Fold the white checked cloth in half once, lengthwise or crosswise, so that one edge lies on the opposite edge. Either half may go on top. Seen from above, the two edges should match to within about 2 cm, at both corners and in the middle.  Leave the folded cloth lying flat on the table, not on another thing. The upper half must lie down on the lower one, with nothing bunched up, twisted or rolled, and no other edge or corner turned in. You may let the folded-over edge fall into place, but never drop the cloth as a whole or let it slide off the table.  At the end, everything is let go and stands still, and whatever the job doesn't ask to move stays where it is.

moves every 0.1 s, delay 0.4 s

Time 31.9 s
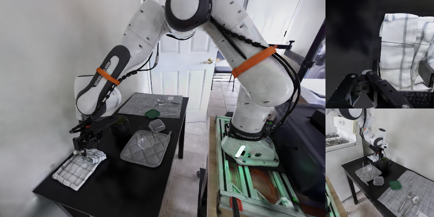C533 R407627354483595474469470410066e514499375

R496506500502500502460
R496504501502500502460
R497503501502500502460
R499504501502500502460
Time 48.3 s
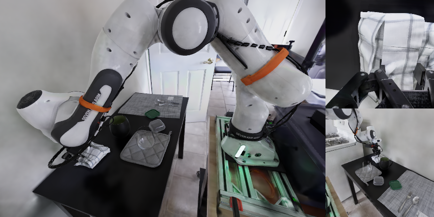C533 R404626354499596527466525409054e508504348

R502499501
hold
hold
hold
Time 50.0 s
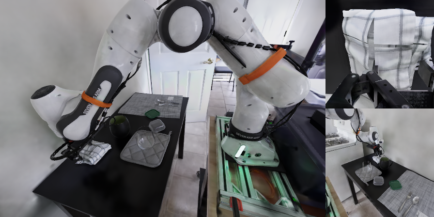C533 R402628355494599515464512408065e508503353

R510441493495498500500
R513435494495498499500
R514435494495498499500
R515447494496498499500
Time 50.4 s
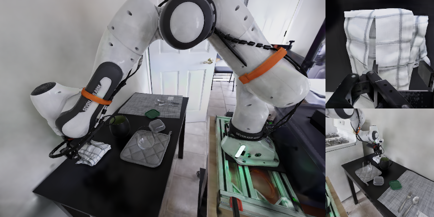C533 R401621354493599514464510407065e511499353

R515460494496498499500
R515477493496498498500
R514489493495498498500
R513496494495498499500
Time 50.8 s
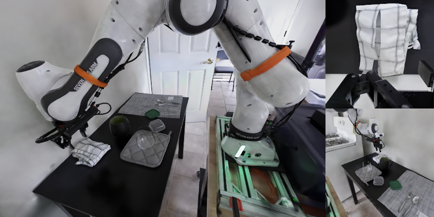C533 R400603354492599514464510407065e515493354

R512498494496498499500
R511497494496498499500
R510496494496498500500
R508495495496498500500
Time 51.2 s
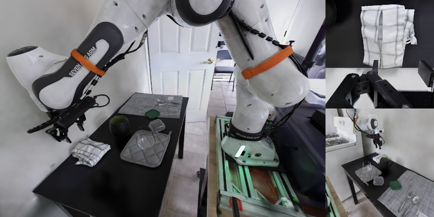C533 R402600354493599514464510407065e517491354

R506495497
R503497499
hold
R498502499
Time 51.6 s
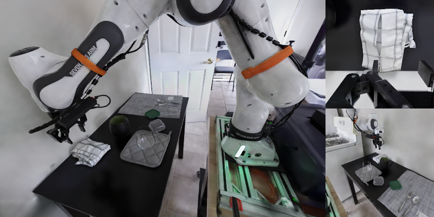C533 R404600353494599511465508407065e518489354

R497502499
R497502500
R497501500
R497501500
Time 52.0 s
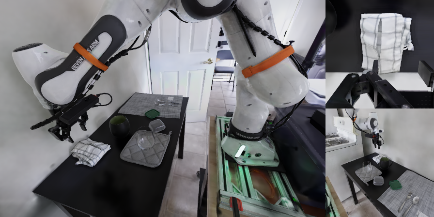C533 R405599353494599510466507406065e519488355

R497501500
R497501500
R497501500
R497501500
R497501500
R497501500
R497501500
R497501500
R498501500
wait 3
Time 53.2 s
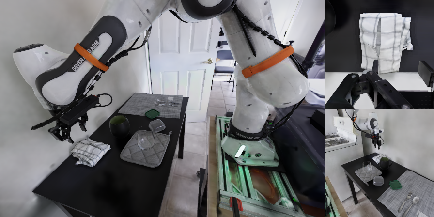C533 R404599352493599509466506406065e519488355

hold
hold
hold
hold
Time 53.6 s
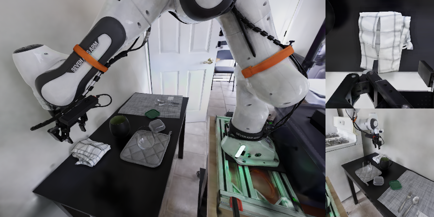C533 R404599352493599509466506406065e519489355

hold
hold
hold
hold
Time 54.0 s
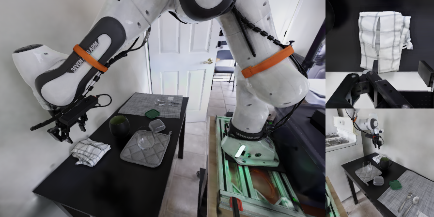C533 R404599352493599509466506406065e519489355

hold
hold
hold
hold
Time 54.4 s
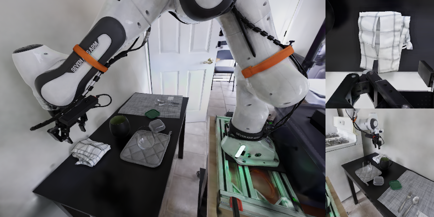C533 R404599352493599509466506406065e519489355

done
